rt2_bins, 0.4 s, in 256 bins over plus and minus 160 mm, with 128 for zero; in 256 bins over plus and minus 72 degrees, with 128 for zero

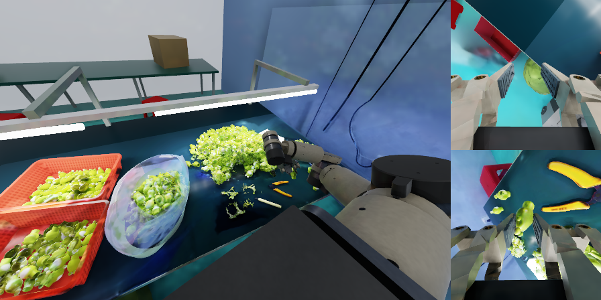R 325 -599 112, -21 -59 -78, 49 63 -60, 26. L 364 783 168, 12 23 -96, 53 -84 -14, 42. Base. Head -31 43. Camera 114 -30 678, 61 -42 -67, -53 -85 5

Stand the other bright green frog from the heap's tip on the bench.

0 105 112 129 118 106 80 189 128 128 128 128 128 128 110 128 128 128 128 128
